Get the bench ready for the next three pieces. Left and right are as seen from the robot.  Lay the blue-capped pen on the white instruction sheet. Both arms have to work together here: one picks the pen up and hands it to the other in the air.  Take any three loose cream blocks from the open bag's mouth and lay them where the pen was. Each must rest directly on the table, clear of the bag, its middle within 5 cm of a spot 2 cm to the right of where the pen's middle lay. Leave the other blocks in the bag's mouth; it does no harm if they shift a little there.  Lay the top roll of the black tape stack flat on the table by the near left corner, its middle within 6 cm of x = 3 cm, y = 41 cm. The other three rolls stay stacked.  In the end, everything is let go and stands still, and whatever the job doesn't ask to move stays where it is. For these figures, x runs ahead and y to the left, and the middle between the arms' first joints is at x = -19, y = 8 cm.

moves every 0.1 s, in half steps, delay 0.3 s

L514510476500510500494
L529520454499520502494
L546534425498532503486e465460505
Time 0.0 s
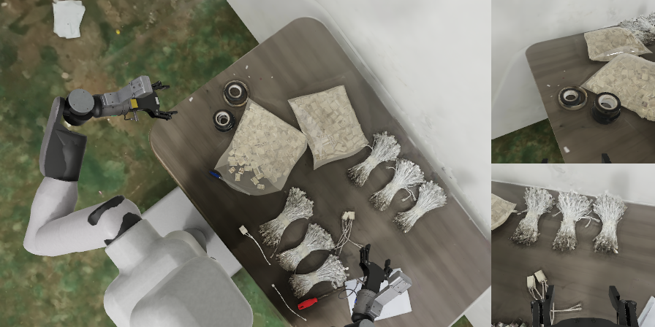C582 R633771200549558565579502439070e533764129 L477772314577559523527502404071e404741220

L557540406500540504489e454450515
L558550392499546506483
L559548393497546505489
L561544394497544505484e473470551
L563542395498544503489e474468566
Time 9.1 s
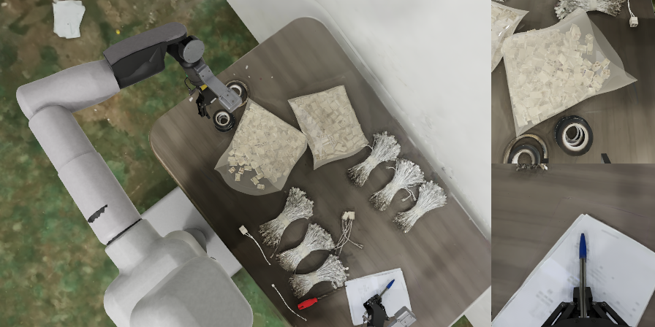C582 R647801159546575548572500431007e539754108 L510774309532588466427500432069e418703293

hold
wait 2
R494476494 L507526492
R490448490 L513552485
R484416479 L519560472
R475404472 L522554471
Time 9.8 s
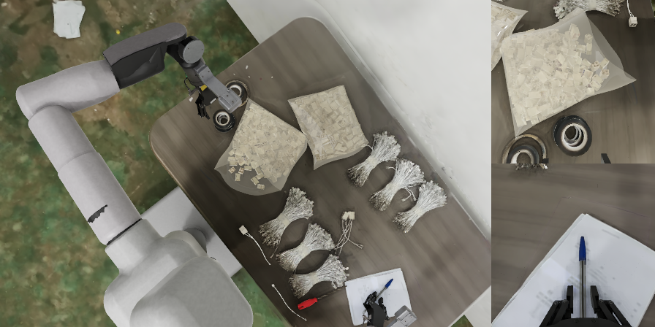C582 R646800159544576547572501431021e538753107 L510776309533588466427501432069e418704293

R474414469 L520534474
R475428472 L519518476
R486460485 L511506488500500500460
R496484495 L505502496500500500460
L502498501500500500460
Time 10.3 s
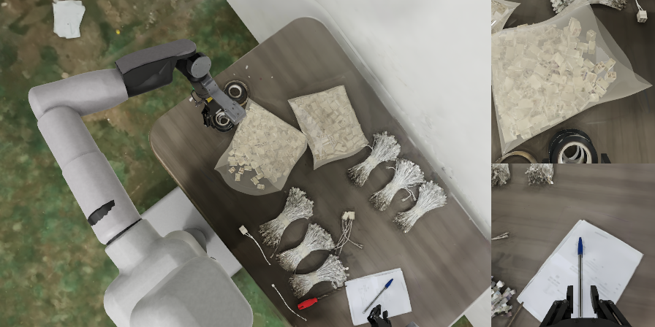C582 R640781152545576547572501430021e536749101 L515787303532588466427500432069e420709293

L502498501500500500460e501490503
L501500503500500500460e501490503
hold
hold
hold
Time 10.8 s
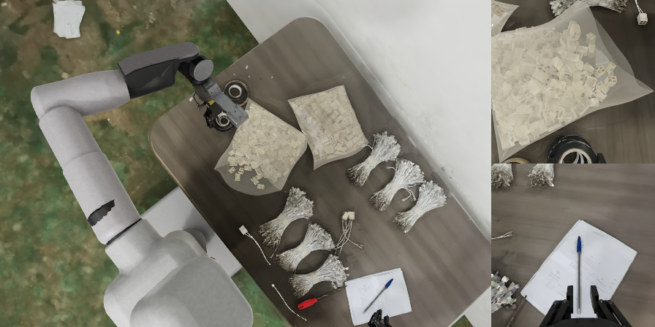C582 R640779152545576547572500431021e535748100 L516787302532588465427500432058e421709293

hold
L490480494500502500490
L481462489500506500490
L443470471502522501490
L409488454503536499490
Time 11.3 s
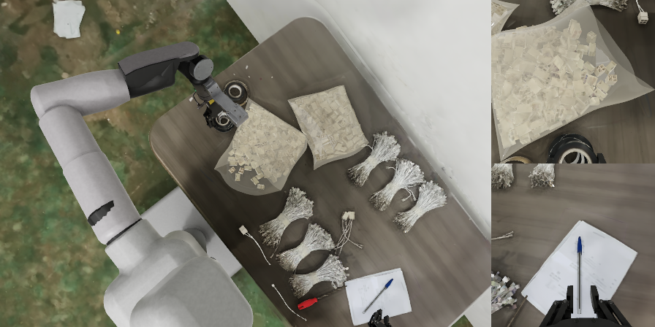C582 R640779152545576547572500431021e535748100 L515786301532588465427500432058e420706293

L393526449501540503490
L398552452498538503490
L418562457498532503490
L431562464498526503490
L456556472497518501490
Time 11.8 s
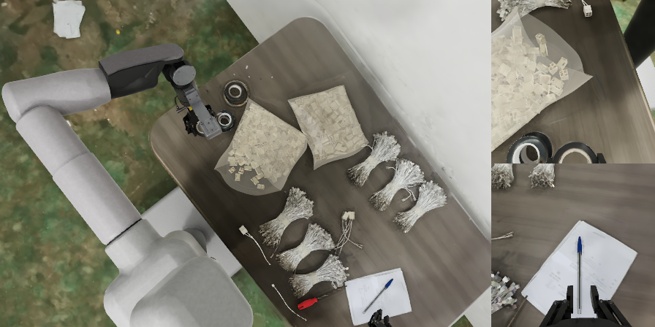C582 R640779152545576547572500431021e535748100 L496786292522588458410501456058e414695291

L469552482499510502490
L485538489
L491526492
L498512496498500499514
L498506496498500499512
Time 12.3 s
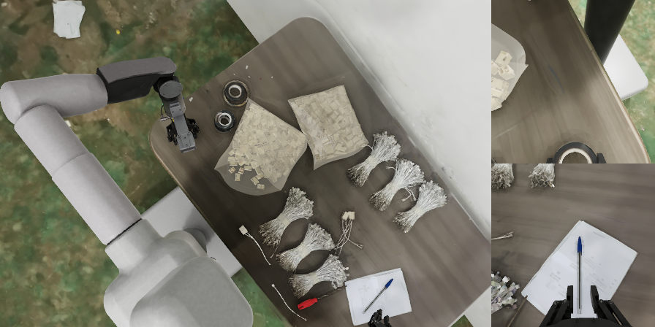C582 R640779152545576547572500431021e535748100 L485799287514589456405500469058e413695291

L499502497500500500511
hold
hold
hold
hold
